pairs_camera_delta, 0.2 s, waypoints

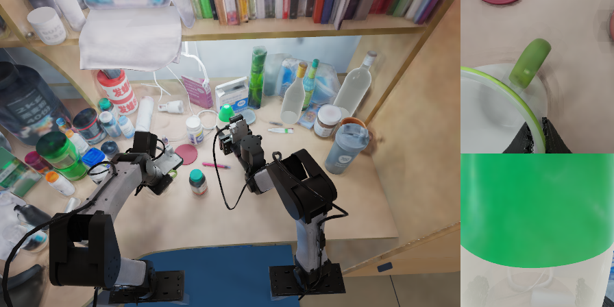R -13 -94 942, -45 -71 55, 89 -39 22, 61. L -220 89 904, 7 25 97, 76 62 -21, 9. Camera 897, -1 -51 -86

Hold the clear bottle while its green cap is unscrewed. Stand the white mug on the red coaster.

R: position x=+0 y=-19 z=-32 rotation rx=+0.1 ry=+0.1 rz=+0.0 grip=-21 | L: position x=+0 y=-19 z=-33 rotation rx=-0.2 ry=+0.1 rz=-0.1 grip=-9
